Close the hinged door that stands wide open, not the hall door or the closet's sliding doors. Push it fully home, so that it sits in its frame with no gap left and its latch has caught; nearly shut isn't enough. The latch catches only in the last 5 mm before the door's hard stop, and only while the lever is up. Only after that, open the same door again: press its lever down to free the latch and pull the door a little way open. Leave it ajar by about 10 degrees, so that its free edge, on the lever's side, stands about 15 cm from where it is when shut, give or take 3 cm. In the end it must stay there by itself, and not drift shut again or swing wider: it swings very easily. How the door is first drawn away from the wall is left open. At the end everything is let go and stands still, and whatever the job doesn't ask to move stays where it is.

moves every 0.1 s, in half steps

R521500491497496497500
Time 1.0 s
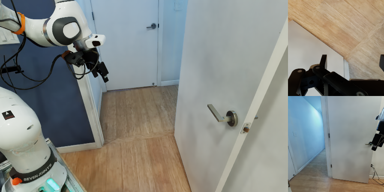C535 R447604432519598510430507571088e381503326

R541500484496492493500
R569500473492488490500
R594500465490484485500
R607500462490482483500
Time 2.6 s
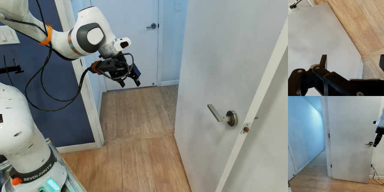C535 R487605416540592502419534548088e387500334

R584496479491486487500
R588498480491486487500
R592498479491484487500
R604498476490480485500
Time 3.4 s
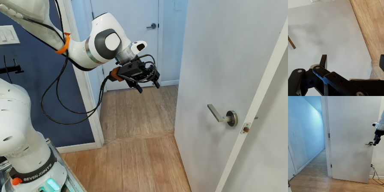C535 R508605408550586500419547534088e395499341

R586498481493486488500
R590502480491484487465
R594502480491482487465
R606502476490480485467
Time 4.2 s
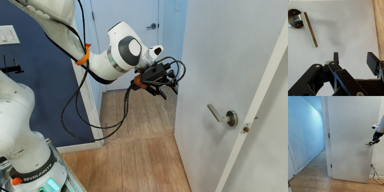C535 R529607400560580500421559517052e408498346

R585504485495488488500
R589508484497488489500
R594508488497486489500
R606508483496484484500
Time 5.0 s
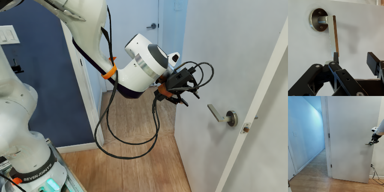C535 R550609393569573501427569501052e426502348

R587514492499486487500
R578516494500490492500
R566516499502492494500
R557514503503494497500
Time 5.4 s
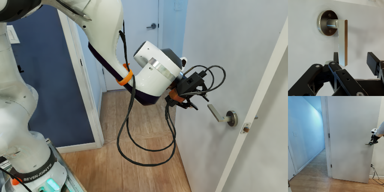C535 R560612391572570503431572495052e435505348

R548510505505496497500
R543508503505496497500
R537504502505496497500
R535504501505496497500
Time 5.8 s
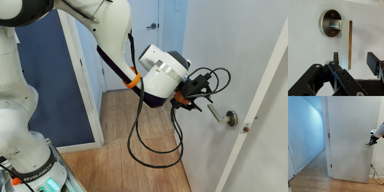C535 R565615391573569503431573494052e440507349

R533504500
R533504500
R527502501
R522498502
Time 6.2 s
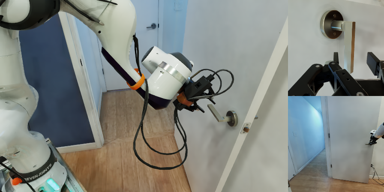C535 R567616391573568503432573494052e442509349

R516496502
R514494502
R512494501
R512494501
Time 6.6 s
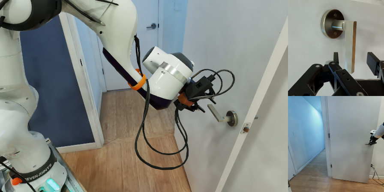C535 R568616391573568504432573494052e443509349

R511496499
R508498500
R504500501
hold
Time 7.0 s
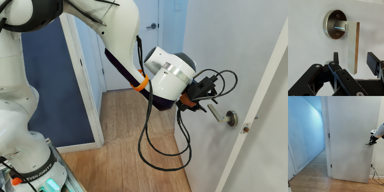C535 R569615391573568506432573495052e444509349

hold
hold
hold
R510514503
R520530501
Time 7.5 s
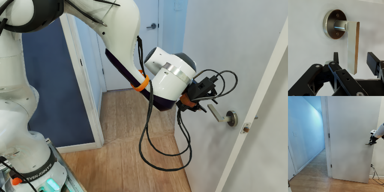C535 R569616391573568506432573495052e445510349

R540552504
R557568505
R555560504
R553550504
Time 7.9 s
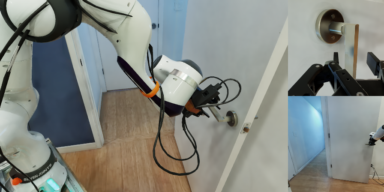C535 R575624391572569506432573495052e451515350

R547536504
R534520505499500498491
R524508504499500498491
R514500504499500498460
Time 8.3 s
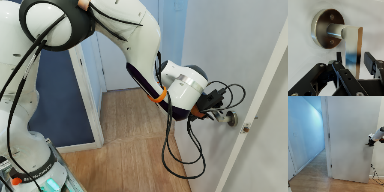C535 R579628391572569506432573494042e456519350

R508496502499500498460
R506496502499500498460
R504496501499502498469
R502498501500502500478
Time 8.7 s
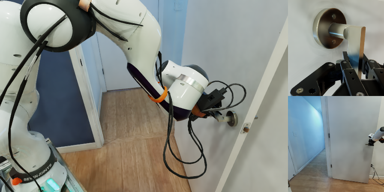C535 R579628391573568506432573494023e456519350

R502498501500502500478
R502498501498502499478
hold
hold
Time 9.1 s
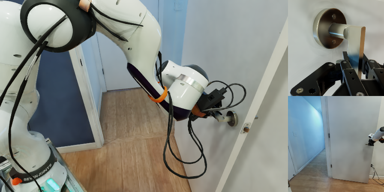C535 R580628391573568506432573494023e456519350

hold
hold
R483496502
R467492501502504501490
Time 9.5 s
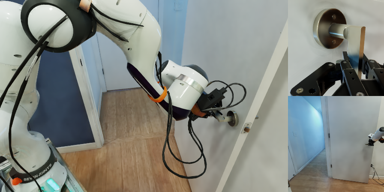C535 R580628391573568505432573494023e456519350

R437492504502508501490
R407492506502512501490
R414492506502512501490
R398492510502514501490
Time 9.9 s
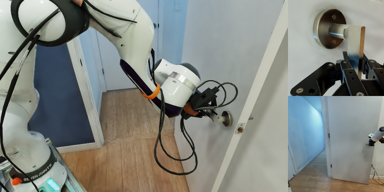C535 R575628391573568502432573496023e453516350

R389490512504514501490
R380490516504516501490
R399490513504512501490
R396490516504514499490
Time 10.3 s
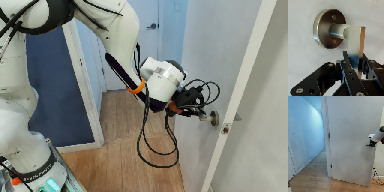C535 R562628393573568496432573501023e444510352

R393490519504514499490
R387490522504516499490
R404490520504512499490
R399490523504512499490
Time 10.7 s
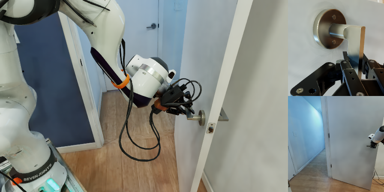C535 R550628395572568491432573506023e437507353

R398490527504514499490
R391490529504514499490
R408490525504512499490
R405488531505512497490
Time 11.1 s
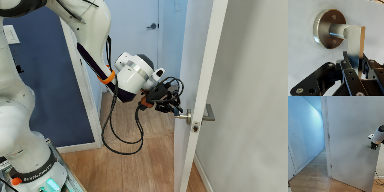C535 R537628398571569486432573510023e430504353

R404488533505512497490
R398488535505514497490
R415488531505510497490
R414488535505510497490
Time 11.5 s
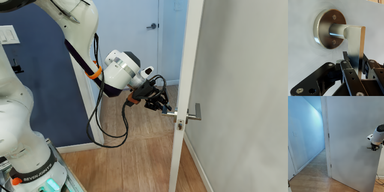C535 R525628402570569481433573515023e423502354

R414488537505512497490
R409488540505514497490
R425488534505510497490
R422488537505510495490
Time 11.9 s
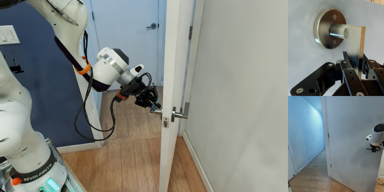C535 R513628406568569476434573519023e418501356

R421488541505510495490
R416488544505512495490
R433488536505510495490
R431488540505510495490
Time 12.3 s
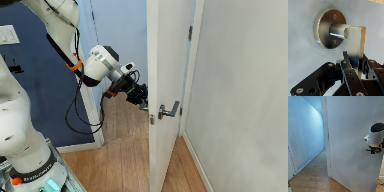C535 R503628411567569472435573523023e415501357

R430488544505512495490
R426488546503514497490
R440488538503512497490
R440488540503514497490
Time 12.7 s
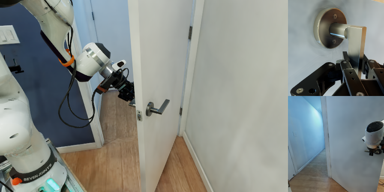C535 R491628419565569469436572528022e413501359

R441486542502514494490
R438486546502518494490
R453486535502516494490
R450486540502516494490
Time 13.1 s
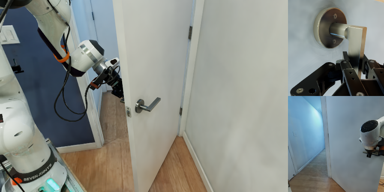C535 R481628425563570465438572532022e414502363

R447486544500518494490
R439486550500520494490
R452486541500516494490
R451486545500518494490
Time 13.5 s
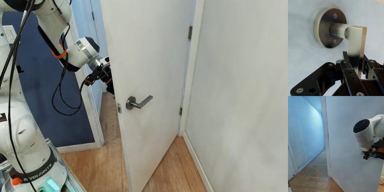C535 R472628433561570461440572536022e416504368

R453486543500516494490
R456486542500516494490
R466486534500516494490
R471486530500514494490
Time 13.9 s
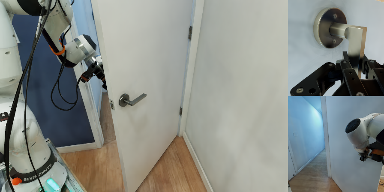C535 R464628439558570458442572539022e419506373

R477486525500512494490
R482486520500512494490
R485486517500510494490
R488486513500510494490
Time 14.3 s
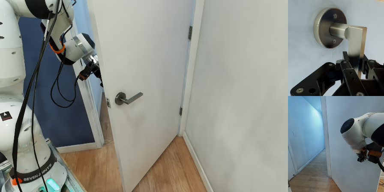C535 R461628443557570457443572541022e420508376

R493486511500510494490
R494486509500510494490
R494486509500508494490
R494486509500508494490
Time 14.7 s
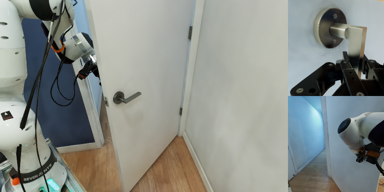C535 R459628445556570456444572541022e420509378

R498486506500508494490
R501486502500508494490
R504486499500506494490
R505486497500506494490
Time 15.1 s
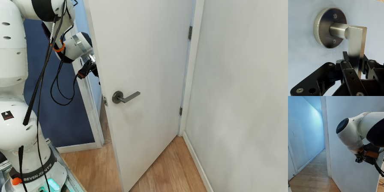C535 R458628446556570455444572542022e421510379

R507486496500506494490
R507486496500506494490
R507486496500506494490
R507486496500506494490
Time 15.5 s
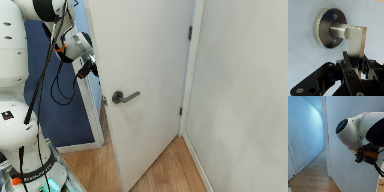C535 R458628446556569454445572542022e421510380

R507488496500504494490
R507488496
R507488498
R505488497
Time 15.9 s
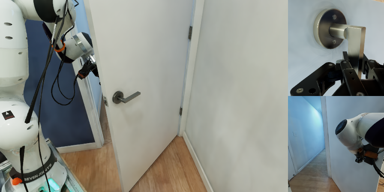C535 R458628445556568453447573543023e421510380

R504488499
R504488501
R504488501
R504488501
R502496501500498500532
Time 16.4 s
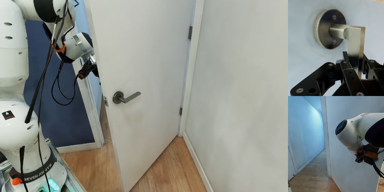C535 R458628445556568453447573543023e421510380

R499502502500498500532
R499502502500498500532
R497510503499496504524
R487514511500494506515
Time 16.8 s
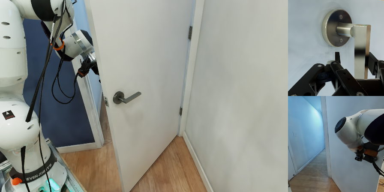C535 R459623444558566451451575544051e420510379

R477518517500494506506
R454506527500494508500
R434488536501494511500
R409472515507494519500
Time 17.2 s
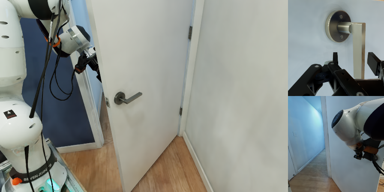C535 R456618446559565451453576544054e418509379

R391464490512492526500
R402474457515490529500
R420484435518486527500
R440500422519484528500
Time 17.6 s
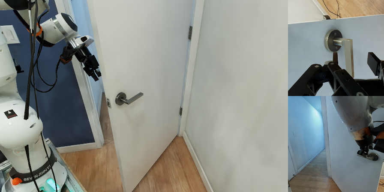C535 R439606443552574456447568551054e406503366

R467518437515484523500
R474524433517484521500
R474526433519486524500
R468524425522486527500
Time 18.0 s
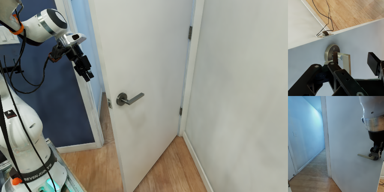C535 R432603433546581463441559555054e393499349

R482524443520486520500
R483518440523484521500
R480516437525484521500
R476514427528484526500
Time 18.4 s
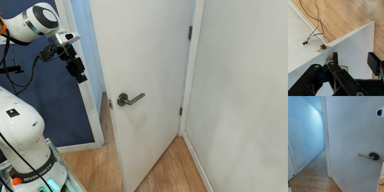C535 R427601424540587469436550558054e384501333

R489518447524486519500
R501516442528486520500
R509518436529488522500
R513522441529488524500
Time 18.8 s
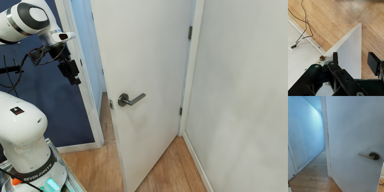C535 R423598413531593479431537562054e377507313

R529520437530488527500
R540520434532488529500
R544522443529490524500
R554524444529492524500
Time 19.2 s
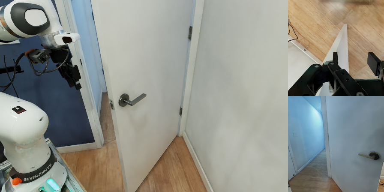C535 R427596402516599494426516565054e375520294

R562524444527492524500
R572524447524494525500
R589526451523494523500
R605528455520496518500
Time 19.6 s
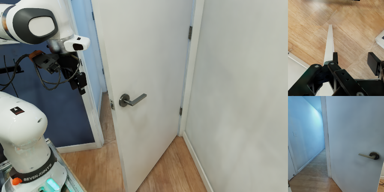C535 R434595394500600508424495565054e373528285

R615530458517496515500
R595532471511498507500
R601534487511498507500
R612534501511498507500
